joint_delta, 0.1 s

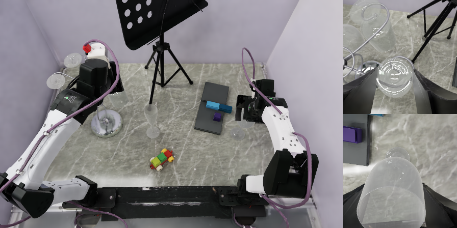R joints -7 77 59 -45 0 1, 293 -339 149, 48 -6 -87, -12 -99 0, 75. L joints -28 70 81 -39 -24 -20, 333 197 354, 91 0 -42, 5 -99 11, 55. Camera -180 5 966, 52 -3 -85, -2 -100 2

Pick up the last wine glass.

R499496542449497500481 L492490503496488487484
